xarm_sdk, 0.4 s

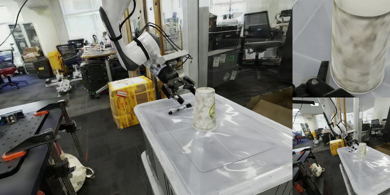R 669 21 98, 28 -79 -55, -95 -32 -1, 89. Camera 345 -469 361, 26 89 -38, 94 -32 -12
arm.set_servo_cartesian([669.2, 20.6, 97.9, -178.9, -56.6, -72.0])
arm.set_gripper_position(850)

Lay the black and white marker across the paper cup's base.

arm.set_servo_cartesian([670.5, 37.6, 97.2, -179.7, -45.2, -91.3])
arm.set_gripper_position(848)
